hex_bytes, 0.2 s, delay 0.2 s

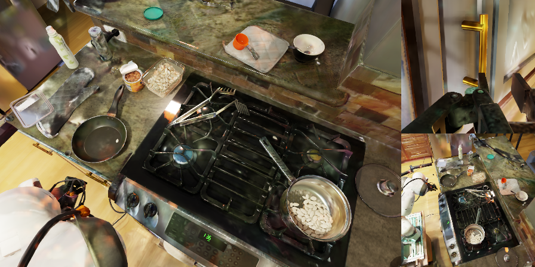R -444 865 217, 24 80 55, -37 60 -71, 29. Camera 987, 2 88 47, 100 -3 0

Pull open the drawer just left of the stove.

8008037F8800800800AD6
